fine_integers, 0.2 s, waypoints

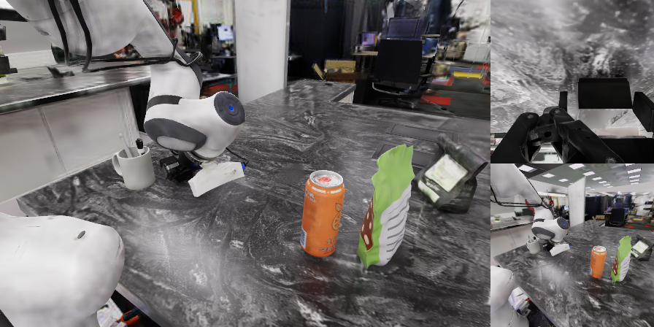R 399 231 20, 12 70 -71, -99 17 0, 68. Camera 15 -350 397, 66 59 -47, 65 -76 -3
39871,23150,1958,-15835,18833,6565,6838

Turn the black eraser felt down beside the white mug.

39857,23228,3298,-15842,18824,6574,6944
